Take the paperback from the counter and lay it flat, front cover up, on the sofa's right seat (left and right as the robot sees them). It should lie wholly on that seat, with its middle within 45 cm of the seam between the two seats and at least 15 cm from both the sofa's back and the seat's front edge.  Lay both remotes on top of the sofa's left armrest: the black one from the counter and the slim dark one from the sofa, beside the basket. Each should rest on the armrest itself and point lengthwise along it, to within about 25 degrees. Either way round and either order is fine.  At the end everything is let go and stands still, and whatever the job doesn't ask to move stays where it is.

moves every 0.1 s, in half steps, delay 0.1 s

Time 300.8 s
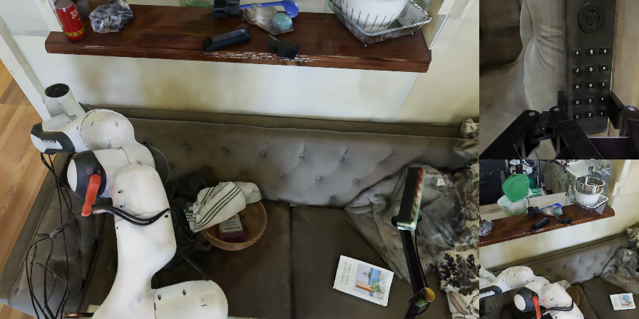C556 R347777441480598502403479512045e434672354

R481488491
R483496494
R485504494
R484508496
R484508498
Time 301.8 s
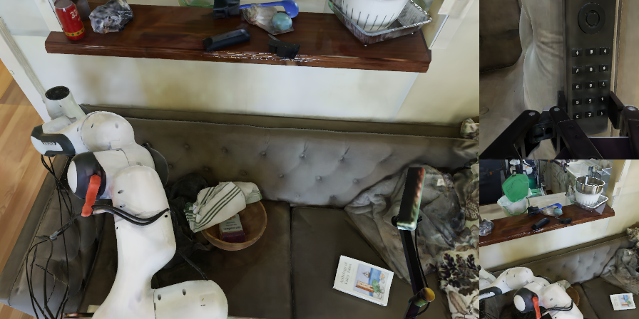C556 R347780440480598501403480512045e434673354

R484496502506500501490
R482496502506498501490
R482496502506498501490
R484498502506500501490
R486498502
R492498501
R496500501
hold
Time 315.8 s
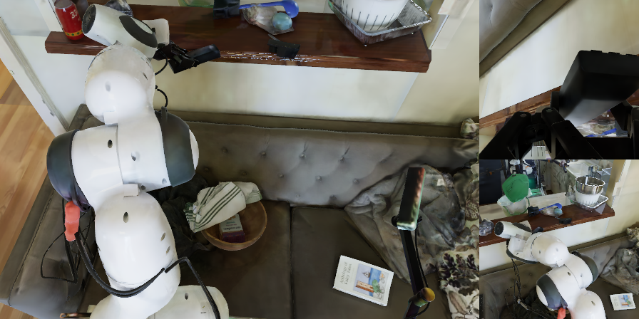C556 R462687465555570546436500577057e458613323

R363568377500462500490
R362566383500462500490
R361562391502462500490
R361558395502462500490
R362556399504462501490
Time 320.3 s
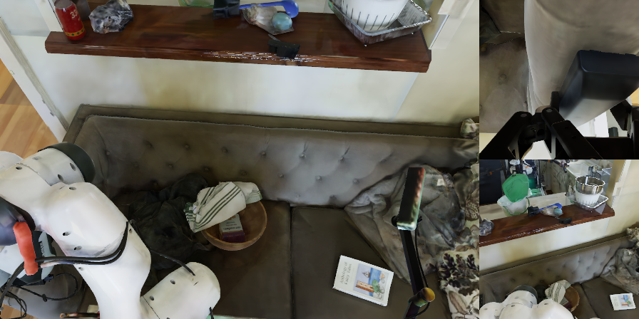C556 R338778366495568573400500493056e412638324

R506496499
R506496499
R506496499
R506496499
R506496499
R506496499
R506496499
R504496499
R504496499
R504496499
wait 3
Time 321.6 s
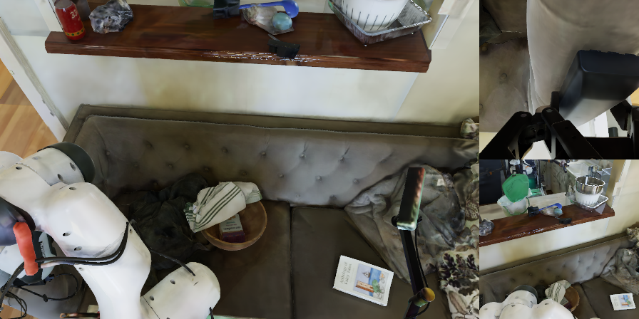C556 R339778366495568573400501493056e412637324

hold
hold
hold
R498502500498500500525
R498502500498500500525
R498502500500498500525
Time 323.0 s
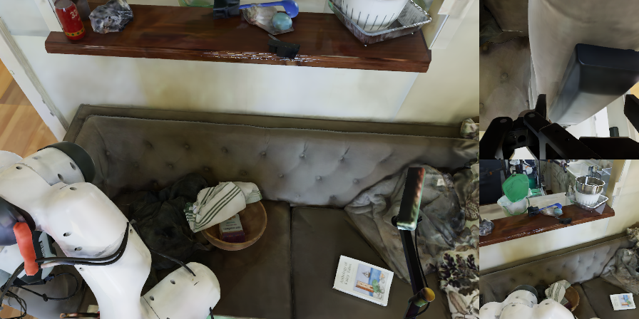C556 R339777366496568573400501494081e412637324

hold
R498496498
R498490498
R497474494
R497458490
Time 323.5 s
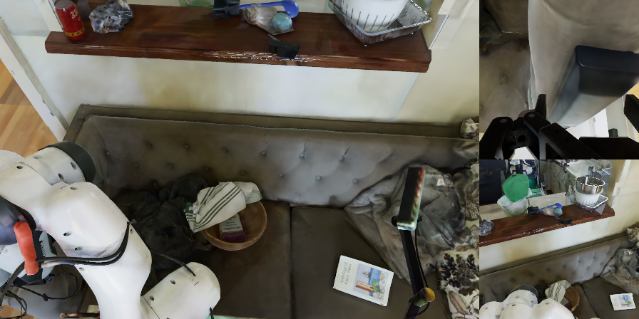C556 R339777366495569572400501493081e413636324

R504432484
R511414479
R520394472
R526380469
R532382470502502498506
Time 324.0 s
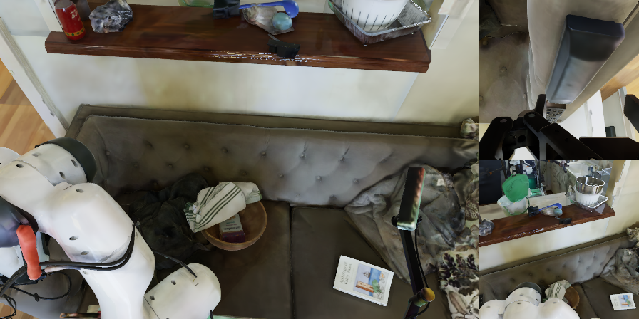C556 R338766363495569572400500492081e417629320

R536388472502502498506
R533412478502502500505
R528434484
R524460489
R517480494
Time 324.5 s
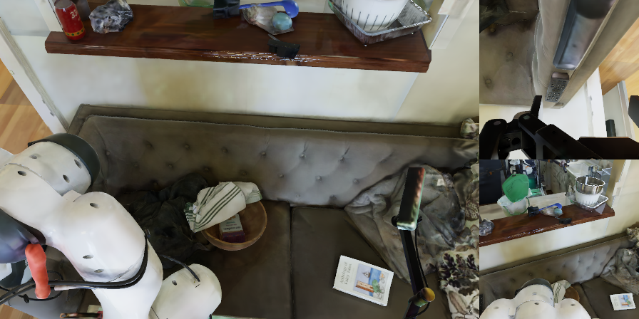C556 R341750358494568573400500492088e425618311

R511490495
R506494497
R504494499
R502494498
R502494498
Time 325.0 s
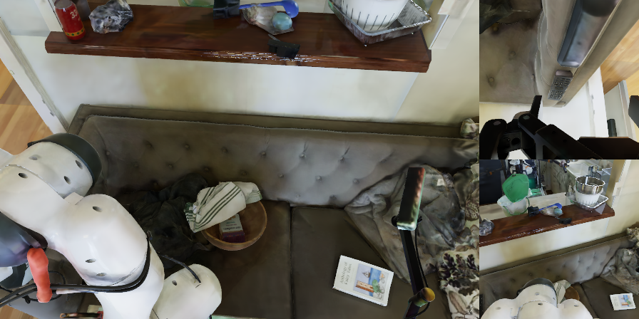C556 R343748358495568573400500493088e427616310

R500494498
R500496498
hold
hold
hold
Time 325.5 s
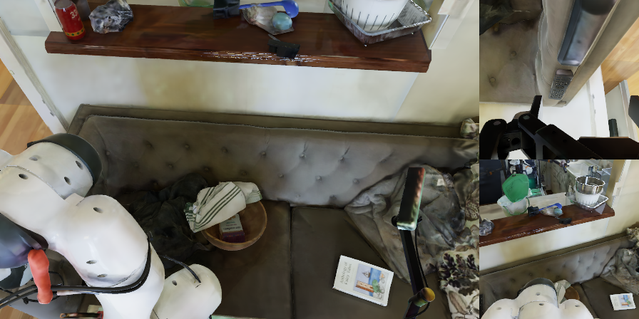C556 R343747358495569573400500493088e427616309

hold
hold
hold
hold
hold
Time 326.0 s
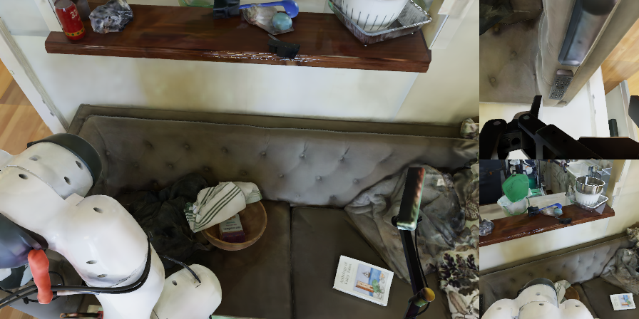C556 R343748358495569573400500493088e427616309

hold
hold
hold
hold
hold
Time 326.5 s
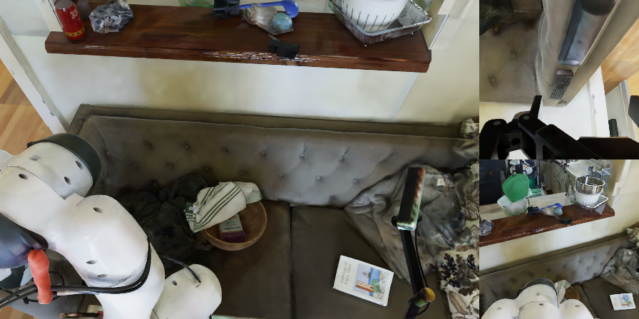C556 R343748358495569573400500493088e427616309

done
